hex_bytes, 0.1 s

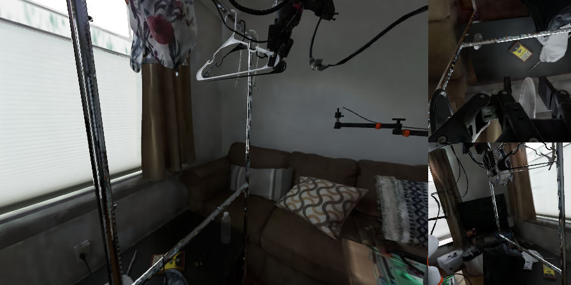R 197 -162 547, -19 97 15, -69 -2 -72, 34. Camera 807, 0 17 98, 100 1 0

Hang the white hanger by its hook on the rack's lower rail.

8057FC7FE80B806808997
